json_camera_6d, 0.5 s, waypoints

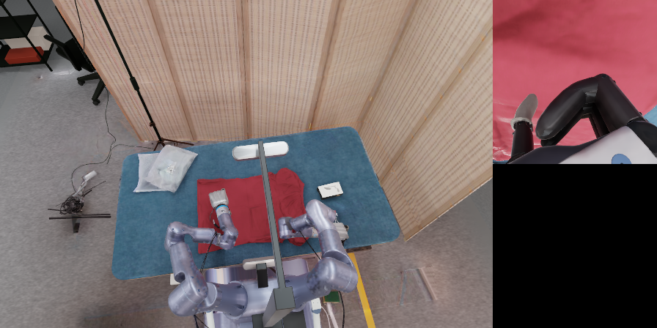R 418 340 1364, 13 36 93, 97 -24 -4, 98, tips -12 73 144, -16 164 139, -22 84 85, -39 81 76, -54 84 60. L -100 201 1409, 36 39 85, -31 -81 51, 98, tips 9 76 142, 17 165 139, 25 83 89, 39 87 72, 55 88 60. Camera 1376, -2 -53 -85
{"right": {"position": [0.418, 0.340, 1.364], "rotation": [-0.204, -0.904, 0.376, 0.971, -0.236, -0.040], "gripper": 0.098, "thumb": [-0.012, 0.073, 0.144], "index": [-0.016, 0.164, 0.139], "middle": [-0.022, 0.084, 0.085], "ring": [-0.039, 0.081, 0.076], "little": [-0.054, 0.084, 0.060]}, "left": {"position": [-0.100, 0.201, 1.409], "rotation": [-0.882, 0.440, 0.170, -0.305, -0.807, 0.506], "gripper": 0.098, "thumb": [0.009, 0.076, 0.142], "index": [0.017, 0.165, 0.139], "middle": [0.025, 0.083, 0.089], "ring": [0.039, 0.087, 0.072], "little": [0.055, 0.088, 0.060]}}

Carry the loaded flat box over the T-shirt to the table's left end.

{"right": {"position": [0.427, 0.346, 1.375], "rotation": [-0.205, -0.903, 0.378, 0.979, -0.189, 0.079], "gripper": 0.101, "thumb": [-0.012, 0.073, 0.144], "index": [-0.016, 0.164, 0.139], "middle": [-0.022, 0.084, 0.085], "ring": [-0.039, 0.081, 0.076], "little": [-0.054, 0.084, 0.060]}, "left": {"position": [-0.100, 0.201, 1.409], "rotation": [-0.881, 0.441, 0.170, -0.305, -0.806, 0.507], "gripper": 0.104, "thumb": [0.009, 0.077, 0.142], "index": [0.017, 0.165, 0.140], "middle": [0.025, 0.083, 0.089], "ring": [0.039, 0.087, 0.072], "little": [0.055, 0.088, 0.060]}}
